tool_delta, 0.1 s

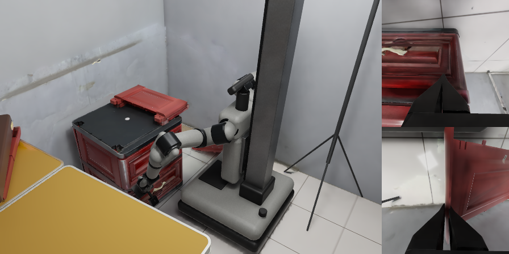R 390 1310 1723, -7 100 5, -80 -8 60, 6. L -276 1272 1248, -40 84 37, -66 2 -75, 0. Camera 1483, 0 56 83, 100 0 0

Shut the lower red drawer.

R505542470494500501494 L492503501499498500500
